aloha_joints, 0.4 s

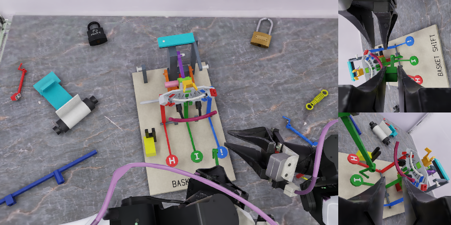R joints 6 70 16 56 -72 -38, 250 -120 202, 19 98 2, 75 -16 64, 24. L joints -80 86 72 -24 -24 45, 163 -85 244, 52 -64 -57, -67 10 -73, 14. Camera 5 6 868, 42 1 -91, 0 -100 -1
[-1.399, 1.503, 1.264, -0.424, -0.420, 0.793, 0.16, 0.105, 1.221, 0.283, 0.981, -1.264, -0.659, 0.27]

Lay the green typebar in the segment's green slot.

[-1.391, 1.507, 1.236, -0.353, -0.669, 0.779, 0.00, 0.009, 1.383, 0.478, 0.853, -1.303, -0.607, 0.44]
